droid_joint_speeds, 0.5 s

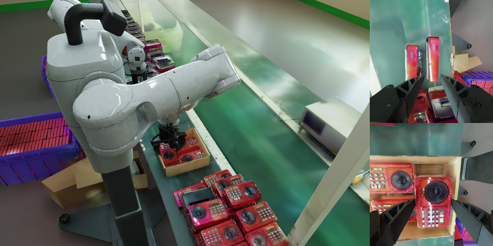R joints 4 -101 -47 -101 -65 -39 16, 204 76 64, -5 0 -100, -100 2 5, 73. L joints 19 14 21 -114 9 5 -51, 187 451 94, 0 0 -100, -99 12 0, 46. Camera -1 -632 878, 28 69 -67, 93 -37 0

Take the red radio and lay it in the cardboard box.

[0.06, 0.01, 0.03, -0.04, 0.03, -0.01, 0.01, 0.16, 0.04, -0.17, 0.15, 0.16, -0.02, 0.03, 0.21, 0.49]
